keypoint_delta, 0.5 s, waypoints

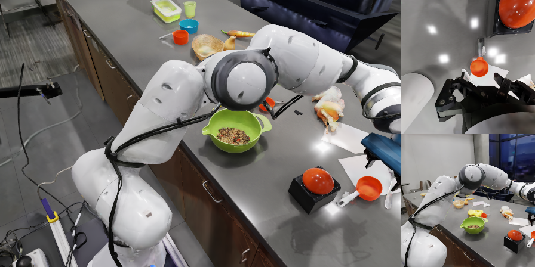R 532 692 476, 2 100 -2, -42 3 91, 88. Camera 787, 0 72 69, 100 0 0

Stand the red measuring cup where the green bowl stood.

R496494510495503499492497508
